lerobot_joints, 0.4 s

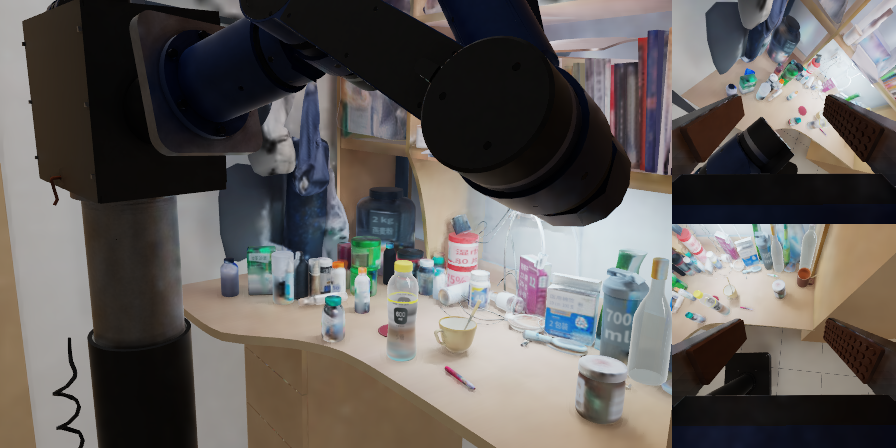R joints 73 -45 -153 -68 -120 -128, 293 -464 573, 54 4 -84, -2 -100 -6, 75. L joints -116 -80 -152 116 -152 155, 288 491 570, 74 -7 -67, 34 -83 45, 75. Torso joints 209. Base. Camera -356 -882 616, 62 75 -22, 77 -64 0
{"right_j1.pos": 72.9, "right_j2.pos": -44.7, "right_j3.pos": -153.2, "right_j4.pos": -67.9, "right_j5.pos": -120.2, "right_j6.pos": -128.1, "right_grip.pos": 100, "left_j1.pos": -116.5, "left_j2.pos": -79.7, "left_j3.pos": -151.8, "left_j4.pos": 116.3, "left_j5.pos": -151.5, "left_j6.pos": 154.6, "left_grip.pos": 100, "t1.pos": 209.0, "forward.pos": 0.0, "left.pos": 0.0, "turn_left.pos": 0.0}

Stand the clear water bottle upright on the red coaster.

{"right_j1.pos": 72.9, "right_j2.pos": -44.7, "right_j3.pos": -153.2, "right_j4.pos": -67.9, "right_j5.pos": -120.2, "right_j6.pos": -128.1, "right_grip.pos": 100, "left_j1.pos": -116.5, "left_j2.pos": -79.7, "left_j3.pos": -151.8, "left_j4.pos": 116.3, "left_j5.pos": -151.5, "left_j6.pos": 154.5, "left_grip.pos": 100, "t1.pos": 209.0, "forward.pos": 18.1, "left.pos": -8.6, "turn_left.pos": 0.3}
